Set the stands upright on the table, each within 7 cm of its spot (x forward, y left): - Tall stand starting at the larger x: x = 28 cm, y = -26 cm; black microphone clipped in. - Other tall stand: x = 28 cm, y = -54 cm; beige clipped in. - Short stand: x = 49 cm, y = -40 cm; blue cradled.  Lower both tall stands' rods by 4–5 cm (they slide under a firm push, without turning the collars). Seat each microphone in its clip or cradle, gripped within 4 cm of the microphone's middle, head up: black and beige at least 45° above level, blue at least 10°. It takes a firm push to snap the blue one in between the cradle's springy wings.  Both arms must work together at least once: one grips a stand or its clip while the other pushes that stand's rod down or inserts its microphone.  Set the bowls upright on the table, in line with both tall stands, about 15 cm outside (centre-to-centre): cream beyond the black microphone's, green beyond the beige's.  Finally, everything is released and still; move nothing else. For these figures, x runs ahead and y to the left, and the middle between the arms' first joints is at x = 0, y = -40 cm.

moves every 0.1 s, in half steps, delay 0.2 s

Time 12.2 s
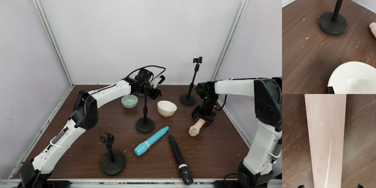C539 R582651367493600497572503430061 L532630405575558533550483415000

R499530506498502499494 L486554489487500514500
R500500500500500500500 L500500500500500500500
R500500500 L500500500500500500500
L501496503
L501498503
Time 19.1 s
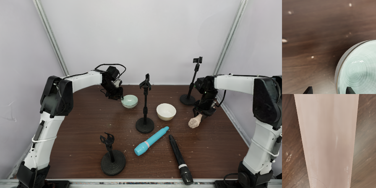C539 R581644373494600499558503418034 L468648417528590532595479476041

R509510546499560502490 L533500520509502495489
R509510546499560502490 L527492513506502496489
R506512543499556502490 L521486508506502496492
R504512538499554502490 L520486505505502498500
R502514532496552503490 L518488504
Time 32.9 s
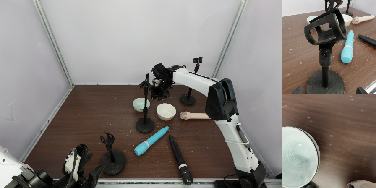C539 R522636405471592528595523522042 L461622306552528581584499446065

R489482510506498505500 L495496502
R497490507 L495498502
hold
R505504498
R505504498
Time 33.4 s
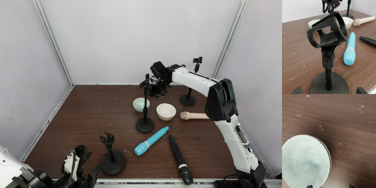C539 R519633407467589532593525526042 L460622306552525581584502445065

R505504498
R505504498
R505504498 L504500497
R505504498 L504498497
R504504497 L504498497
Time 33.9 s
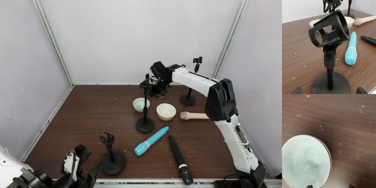C539 R519633406467589532593525526042 L460622307552525582584503446065

R502504496 L504498497
R502504496 L504498497
R502504496 L512498508496492498500
R504506495 L521498517496484498500
R504506495 L528502529496476498500
R503506495 L529508536496470498500
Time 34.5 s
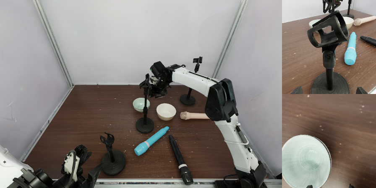C539 R519633406467589532593525526042 L461622307551525582585503447065

R503506495 L527512535495474496500
R502504496 L526512533495480496500
R495524502 L519512534496488494500
R487544509 L520510532495494496500
R480562515 L518512531
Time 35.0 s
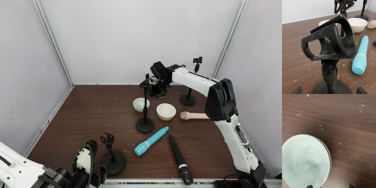C539 R519633406468589532593525526042 L466623314536525590592503462065

R474578523 L514516531
R471574524 L514514527
R470560526 L516514523495504497500
R468540525505500503500 L515512519495504497500
R467526526508500506500 L514512518495504497500
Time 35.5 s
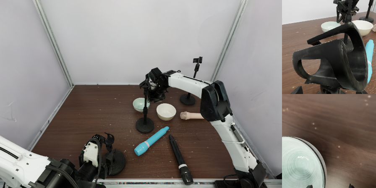C539 R517646408470591528594523525042 L469624319534524591593504464065

R471504524510500507487 L510510511495504497480
R475492519510500507487 L505508507495504497480
R480486515508500506491 L503508504495504497487
R482486514506502505500 L500510504495504497500
R485488513507502503500 L498510504494504499500
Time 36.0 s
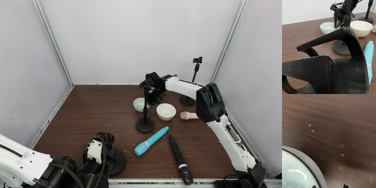C539 R515651410469591528594524525030 L471625321535524591593503463046

R485488513507502503500 L496510505494504499500
R489492510 L498506504
R489494508 L502504501
R495496506504502502470 L503504499498500499460
R500498504502502501470 L501504498500500500460
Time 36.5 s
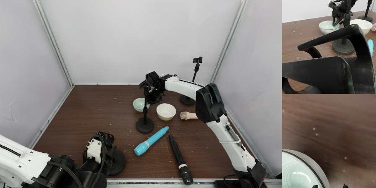C539 R513650411468590530593525526030 L470625322536526589592502462046

R503498504500502500485 L500502500500500500471
R503498504500500500494 L500502500500500500476
R503498504500500500494 L500502500500500500476
R502498501500500500494 L498502499500500500476
R502478501 L498486499
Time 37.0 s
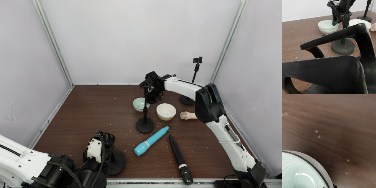C539 R513650411468589531593525526007 L470625322537526589592501462025

R502458501 L498472499
R502438501 L498452499
R503424499 L500434500
R504440495 L502430501
R507466490 L503428504505496494490
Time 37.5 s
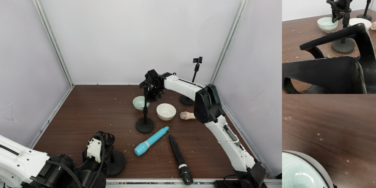C539 R512644413468589532593525526007 L470625321537529588592504460025

R511494486495500497494 L503430504507494490490
R509502486495500497494 L503432504507494490490
R506498492 L505430504506494487490
R505494494 L505432504505494485490
R503492495 L505438504506494483490
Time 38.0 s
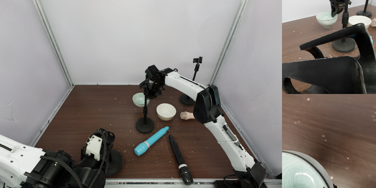C539 R513641412468589532594524525007 L469621321536531588591508459025

R502492496 L505442504506494483490
R499486497 L505446504506494483490
R497482501 L505446504506494483490
R497480501 L506444505506494483490
R496478503 L505448504506494483490
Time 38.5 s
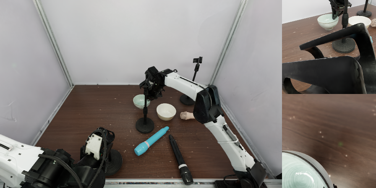C539 R513643411469590530594524525007 L469620321537532588591508459025

R498480504 L502460505506494487490
R498478504 L497478507508494493490
R498478504 L495492506507494499490
R496482503 L496498503504496500490
R496492503
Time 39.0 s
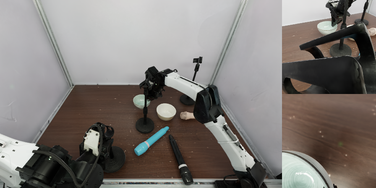C539 R513641411469590530594524525007 L470613321537528589592502461025

R496504503
R499508502 L500504500
R499508502 L500506500
R499508502 L502506501
R497508501 L503504499
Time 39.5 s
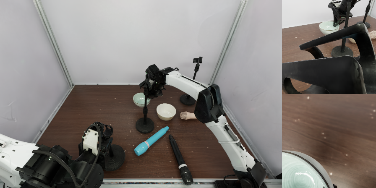C539 R513639411468589532594524525007 L470613322536526590593501462025

R499508502 L503504499
R497506501 L501504498
R499508502
R499506502
R499506502
R500508500
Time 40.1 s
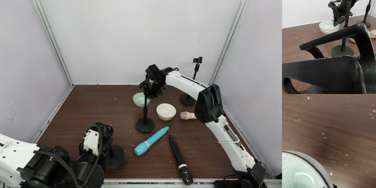C539 R513639411468589532594524525007 L470613322536526590593502462025

R498508499
R519490493 L506496512500504500490
R537472487 L508492524
R558454477 L514488545498510499490
R568418475 L518488555496514498490
R565398485508498506494 L522490551496520498490
R566398483512498508494 L534488554496526498490
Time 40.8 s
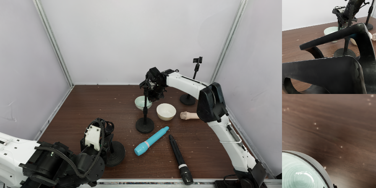C539 R519641407472592527595522523007 L470612328533526591593503465025

R568420473508496506494 L544488557497534496490
R576446457504494502494 L546486566496538494490
R555462469502494501494 L544484541500536491490
R555468469504494502494 L548478539502540487490
R557470465505492503494 L553476541502544486490
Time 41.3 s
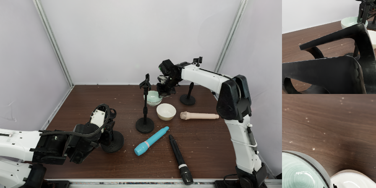C539 R533628401470591530595524522007 L469612344534530589592507462025

R572478448501492503494 L555476555500548482490
R557474461503494504494 L547476545503540484490
R554470466506494505494 L556476540503546484490
R553478463506492505494 L562466541507550481490
R564490446503492504494 L566456556507554477490
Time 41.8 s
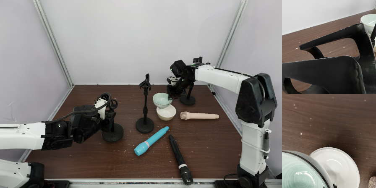C539 R544625395469590531594525522007 L469614356541535584588508453025

R551490458502492501494 L558444546511544477490
R550490460504492502494 L568426548516550472490
R549496457505492504494 L575416552519554469490
R563510442501492503494 L578414569518558467490
R554506453501494503494 L566416556521548470490
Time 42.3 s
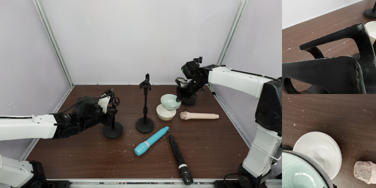C539 R554625386468590531594525523007 L470620367552542575581504442025

R549506459503492504494 L571416552523552471490
R544512459505492504494 L578416551525556472490
R553526445500490504494 L584418565523560471490
R544522455499492502494 L569418551525552472490
R540522459501492503494 L571418545526552473490
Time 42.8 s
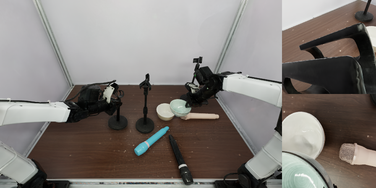C539 R566628376468589531594526522007 L474620383562543566573499432025

R537528460503490504494 L580418541526556473490
R546538451500490504494 L591420550524560474490
R549544448498492504494 L590428557523560475490
R542544454500492504494 L587434551522560477490
R530542461502490505494 L579442534519556478490
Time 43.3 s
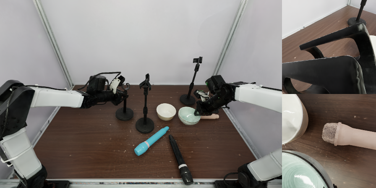C539 R577633368468589531594526522007 L482619398573538556562498421025

R525548466502490505494 L583448526517560479490
R525554472502492505494 L584450523514564480490
R514540480502492505494 L570446507514556480490
R505546485500492504494 L560448500514556480490
R496548489500490504494 L554450490512558479490
